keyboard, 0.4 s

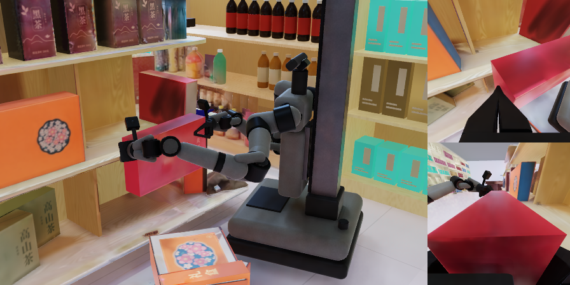R -100 590 1748, -67 0 -75, -75 1 67, 79. L -289 582 1513, -38 34 86, 92 2 39, 0. Base. Camera 1002, 0 34 94, 100 0 0

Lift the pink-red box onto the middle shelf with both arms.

R> a8 r47 s9 x41 L> a8 r47 s9
